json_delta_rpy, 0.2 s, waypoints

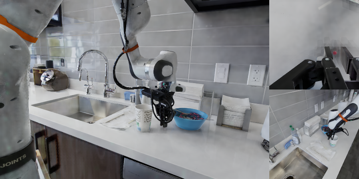R 602 47 21, 0 0 -100, 19 98 0, 20. Camera 11 -433 346, 63 75 -21, 77 -64 3

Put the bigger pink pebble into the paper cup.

{"arm": {"position": {"x": 3.1, "y": 0.5, "z": -8.3}, "grip": 0.23}}
